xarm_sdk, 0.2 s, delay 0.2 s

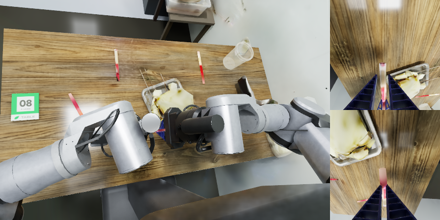R 231 5 126, 10 17 -98, -99 1 -10, 10. L 232 90 115, 10 -16 -98, 99 -1 11, 25. Camera 171 182 734, 20 -32 -93, -13 -95 30
right.set_servo_cartesian([231.4, 5.2, 125.7, -174.0, 9.6, -89.8])
right.set_gripper_position(82)
left.set_servo_cartesian([231.9, 89.8, 115.2, 173.8, 9.2, 88.3])
left.set_gripper_position(203)

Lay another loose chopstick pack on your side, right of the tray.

right.set_servo_cartesian([230.1, -20.6, 119.4, -174.9, 9.6, -82.5])
right.set_gripper_position(0)
left.set_servo_cartesian([233.8, 118.5, 135.5, 173.8, 8.8, 86.3])
left.set_gripper_position(282)
